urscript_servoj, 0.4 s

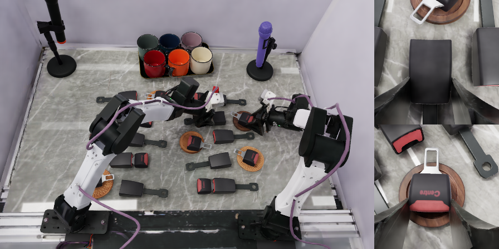R joints -16 114 59 -13 -62 -64, 395 -279 33, 41 80 -44, 89 -45 0, 50. L joints -40 137 94 4 37 26, 402 -130 29, 11 -86 -49, -99 -12 0, 49. Camera -165 12 963, 49 -4 -87, 2 -100 6
servoj([-0.2757, 1.9878, 1.0254, -0.2304, -1.0875, -1.1217]) # right
rq_move(111) # right
servoj([-0.6946, 2.3997, 1.6383, 0.0780, 0.6486, 0.4469]) # left
rq_move(116) # left

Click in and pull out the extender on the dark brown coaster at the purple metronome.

servoj([-0.2376, 1.8322, 1.1382, -0.5248, -1.1131, -1.0665]) # right
rq_move(234) # right
servoj([-0.6716, 2.2189, 1.6783, -0.1920, 0.7152, 0.4292]) # left
rq_move(243) # left
